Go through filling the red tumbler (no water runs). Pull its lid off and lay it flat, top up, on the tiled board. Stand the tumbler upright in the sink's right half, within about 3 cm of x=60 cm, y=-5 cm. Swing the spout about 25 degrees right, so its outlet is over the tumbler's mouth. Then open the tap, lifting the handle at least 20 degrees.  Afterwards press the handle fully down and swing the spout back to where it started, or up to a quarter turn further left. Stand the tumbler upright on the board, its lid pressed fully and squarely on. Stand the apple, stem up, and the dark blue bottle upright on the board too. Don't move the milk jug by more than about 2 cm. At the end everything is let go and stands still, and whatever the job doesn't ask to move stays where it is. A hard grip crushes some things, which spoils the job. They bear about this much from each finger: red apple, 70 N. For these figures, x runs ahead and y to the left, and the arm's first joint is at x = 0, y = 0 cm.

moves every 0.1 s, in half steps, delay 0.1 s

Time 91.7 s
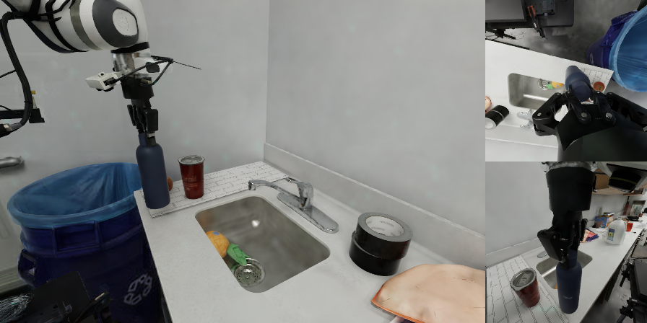C522 R429546409501600503431498572042e407442294

R499536648492500499490
R513552604492502497490
R512558565492504497490
R505542537494504497490
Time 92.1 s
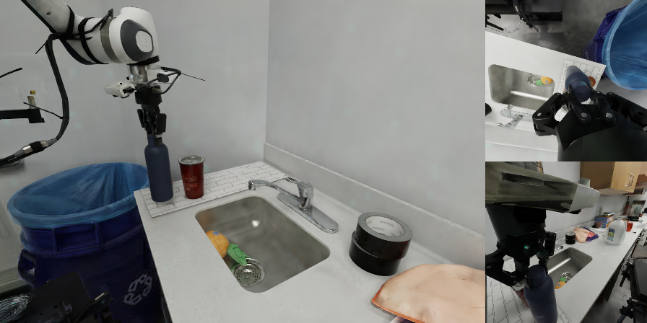C522 R428553427499600501429498571042e413447312

R500522522
R500504518500504496490
R501498514503504494490
R499498512503504494490
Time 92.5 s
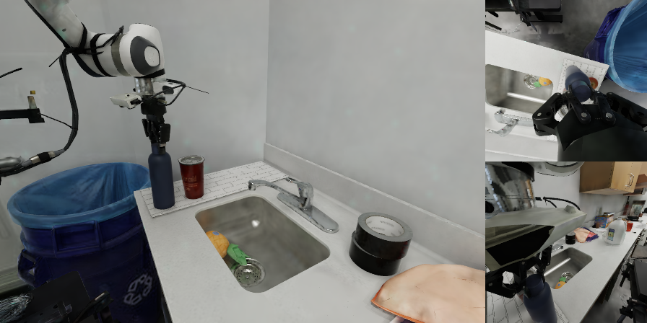C522 R428560429498600499429499571042e415450318

R499498512501504494490
R499498510501504494490
R499498508501504494490
R497498508
R497498508
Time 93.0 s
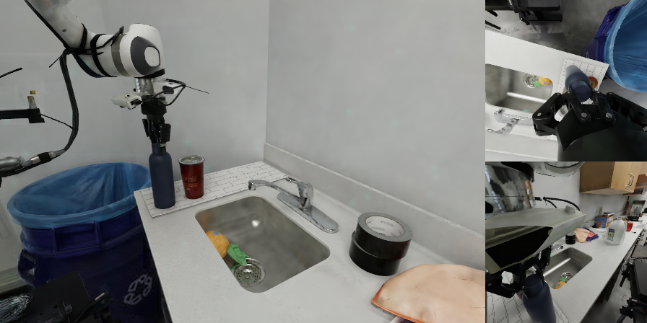C522 R429560430499600500430499571042e415451318

R497496508
R497496506
R499496506
R500496504
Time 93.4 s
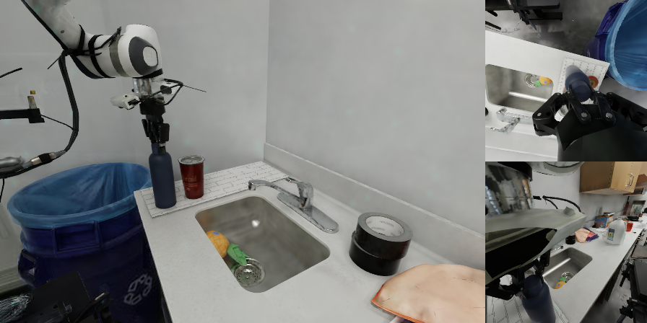C522 R428560430501600500431500572042e414451318

R502496504
R500496502
hold
R500496500
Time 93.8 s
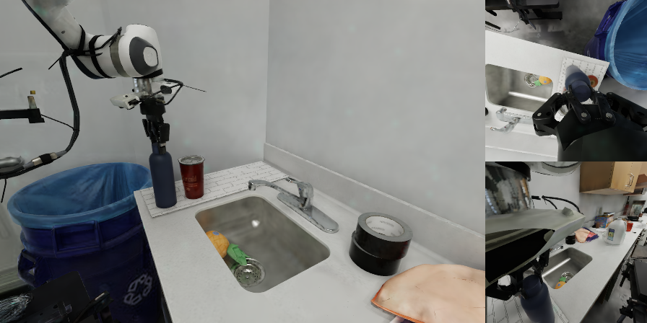C522 R428560431501600500431500572042e414451319

R500496498
R500496498
R500496498
R500496498
R500498498
R500498496
R498498496
R498498496500498502524
R498498496500498502524
R498498496500498502524
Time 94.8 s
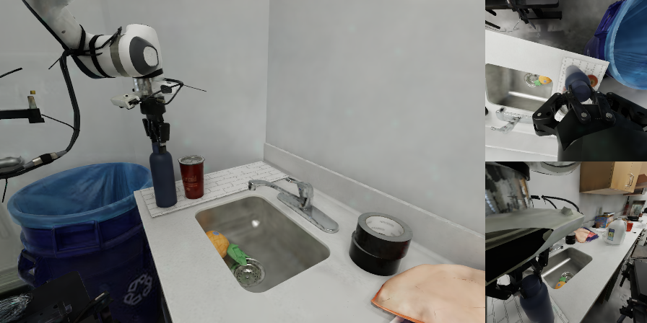C522 R429560431501600500431500572045e414451319

R498498496498498502517
R499478492498498502507
R499458492
R497414490
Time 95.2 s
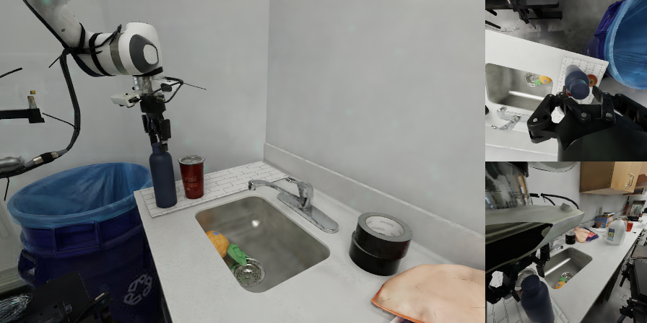C522 R429557431501600500431501572066e414450318

R495380488
R489382465
R485396444
R484452436500500504523
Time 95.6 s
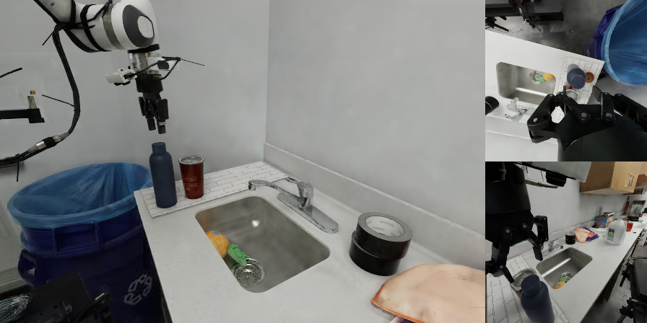C522 R429542429502600500431501572065e412448313

R485500438500500504523
R490526451500500504520
R495532467500500504510
R497524484
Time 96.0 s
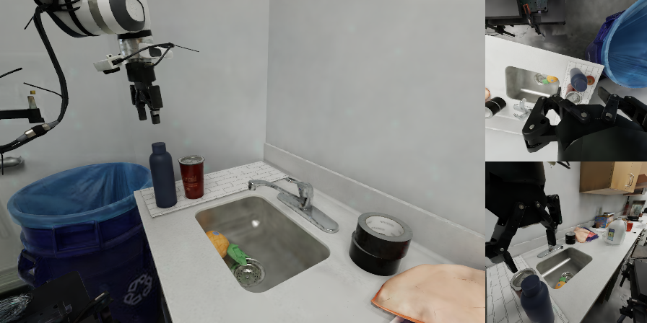C522 R427537422502600499431502572087e410445306

R499516494
R498512498504500504500
R498510498506500505500
R500508498
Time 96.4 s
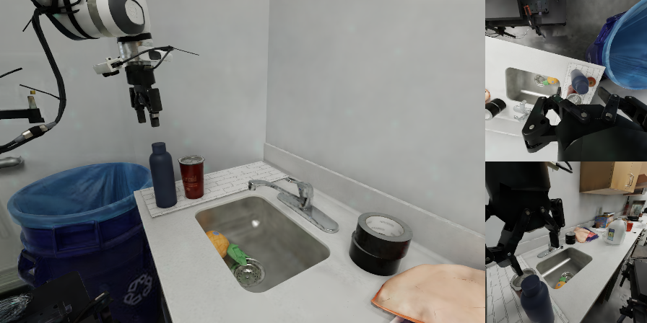C522 R427539421501600499431502572088e410444305

R498506496
R498502498
R496500500
R496500502
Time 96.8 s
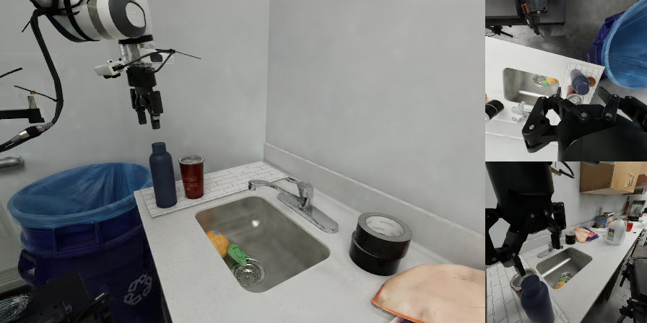C522 R427540420500600500431500572088e410444304

hold
hold
hold
hold
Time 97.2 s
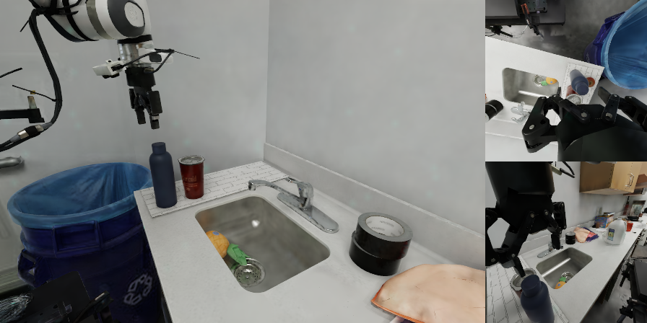C522 R427540420500600500430500572088e410444304

hold
hold
hold
hold
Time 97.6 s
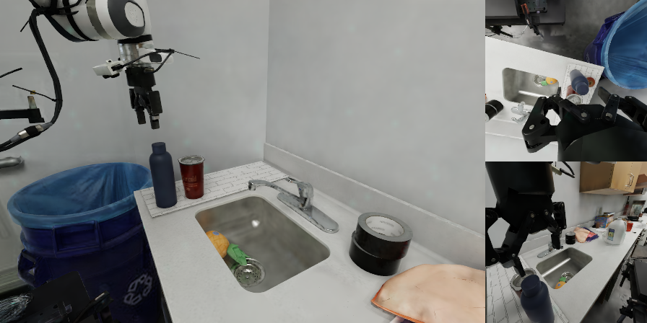C522 R427540420500600500430500572088e410444304

hold
hold
hold
hold
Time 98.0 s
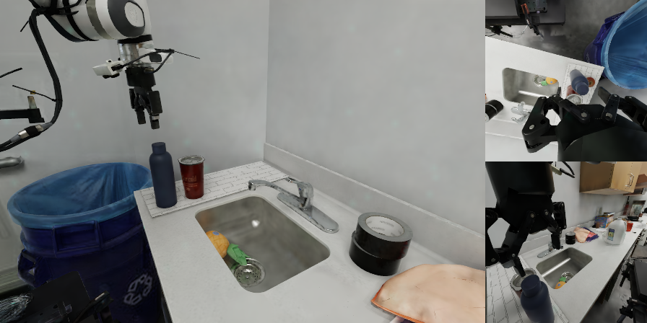C522 R427540420500600500430500572088e410444304

hold
hold
hold
hold
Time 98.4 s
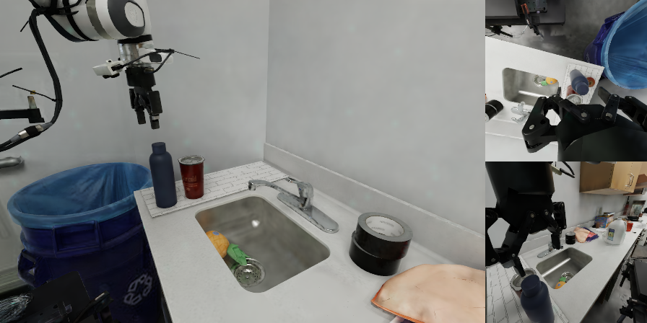C522 R427540420500600500430500572088e410444304

done
